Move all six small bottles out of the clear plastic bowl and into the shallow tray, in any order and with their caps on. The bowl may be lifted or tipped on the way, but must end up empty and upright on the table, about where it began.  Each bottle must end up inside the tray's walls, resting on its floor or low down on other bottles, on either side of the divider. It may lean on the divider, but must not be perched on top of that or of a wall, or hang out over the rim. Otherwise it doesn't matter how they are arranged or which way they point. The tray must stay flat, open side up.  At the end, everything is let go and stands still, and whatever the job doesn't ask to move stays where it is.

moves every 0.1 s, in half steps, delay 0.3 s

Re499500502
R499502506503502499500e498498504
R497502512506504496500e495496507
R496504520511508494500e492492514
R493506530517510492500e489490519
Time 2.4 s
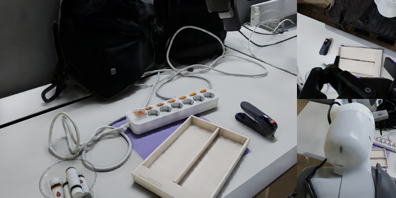C533 R534535362540592506447528420088e587461269

R489506539522512490500e484486526
R484508546527512488500e482484531
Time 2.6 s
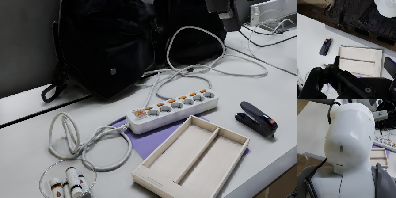C533 R534535363540591506446529421088e587461270

R479508552532514488500e478482536
R473510556533516489500e473482541
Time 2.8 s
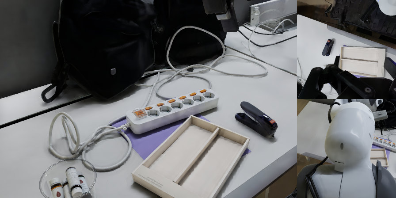C533 R534535365542590509444534424088e586460271

R467512560538516488500e469480545
R461512564542516490500e465480550
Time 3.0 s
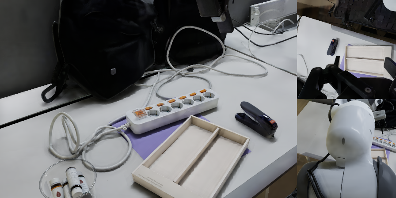C533 R533536368545588514443540428088e585459273

R451512566544514493500e461480553
R442514566545512496500e458480556
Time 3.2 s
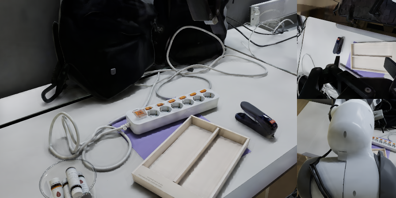C533 R532537372548585519441548435088e583458276

R433514567546510499500e453482558
R423518565549510502500e447484560
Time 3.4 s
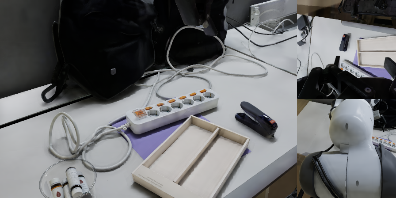C533 R529539376551582527440556443088e581457279

R413522562550508505500e442484562
R404528558549504508500e439488563
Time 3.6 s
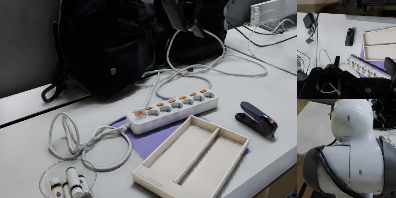C533 R525540381552578535439563451088e578455282

R396532552549500513500e437490564
R386538546547498518500e435494563
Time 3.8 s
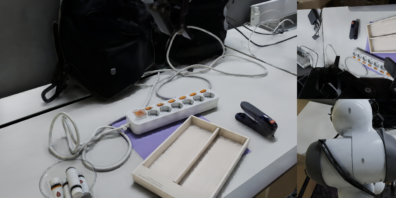C533 R520542385552573543438568461088e575454286

R378544538545496522500e431496562
R374550528541494527500e429500561
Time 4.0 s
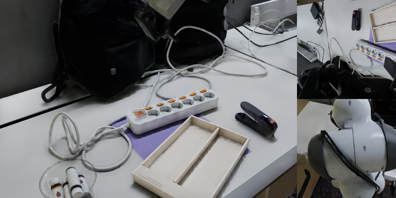C533 R514545389551569552436571469088e571454290

R369558519537490530500e428504558
R366564506533488534500e427508557
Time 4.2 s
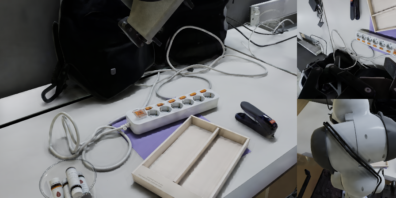C533 R506548391547564561433570477088e567453294

R365572495528486536500e426510555
R365576484522486538500e425514550
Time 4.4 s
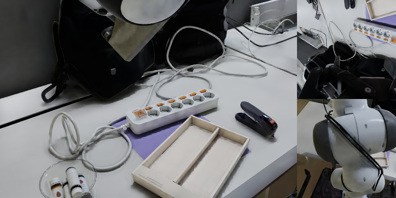C533 R497552393540561568428567482088e562453297

R368580472518484539500e426518548
R370586462513484541500e425520546
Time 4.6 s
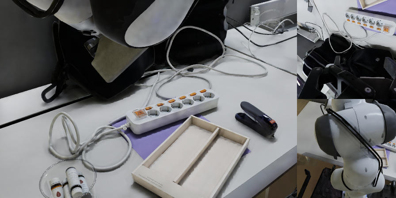C533 R488558392532559574423562484088e558454301

R375590451506484540500e427522542
R383592444502484540500e430524539
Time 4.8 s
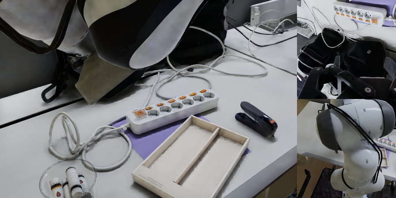C533 R478564390523558578418555484088e553455304

R390592436498484539500e432526536
R399590431495484537500e435528533
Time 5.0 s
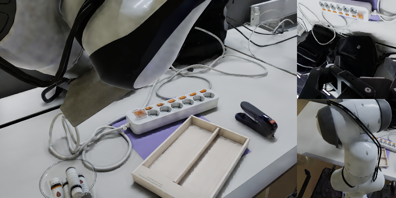C533 R470571386514558581414547481088e548456307

R409590425489486535500e439528530
R417586422487488534500e440528526
